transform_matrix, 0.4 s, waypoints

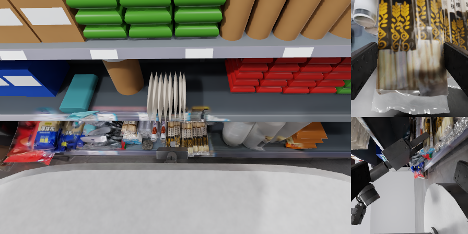R 260 -218 199, 50 87 -2, -2 -1 -100, 94. L 437 43 135, 56 0 -83, 0 -100 0, 68. Base. Camera 62 -1 1122, 52 3 -86, 2 -100 -3
right matrix: 0.868 -0.016 0.497 0.260 -0.497 -0.011 0.868 -0.218 -0.008 -1.000 -0.018 0.199; gripper: 0.094
left matrix: 0.828 0.004 0.561 0.437 0.005 -1.000 0.000 0.043 0.561 0.003 -0.828 0.135; gripper: 0.068
base: 0.000 0.000 0.000

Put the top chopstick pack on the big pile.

right matrix: 0.867 -0.014 0.498 0.260 -0.498 -0.012 0.867 -0.217 -0.006 -1.000 -0.018 0.199
left matrix: 0.829 0.004 0.559 0.441 0.005 -1.000 0.000 0.041 0.559 0.003 -0.829 0.130; gripper: 0.047
